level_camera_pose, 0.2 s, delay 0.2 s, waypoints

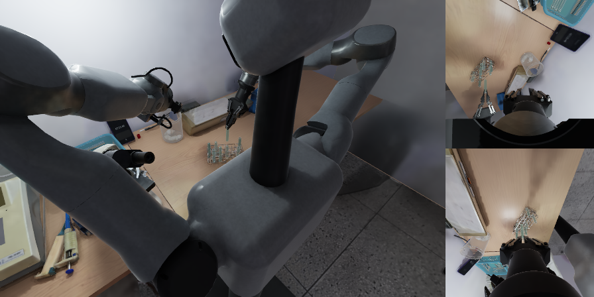R 21 580 747, -40 86 -33, 62 -1 -79, 10. L -175 482 752, 11 64 76, -84 -35 42, 28. Camera 733, 0 69 73, 100 0 0
R505645437460586467562499421010 L456621438511564576416465542028

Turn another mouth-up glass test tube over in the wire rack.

R494636442448576462544487411000 L456621438511564576417464543028
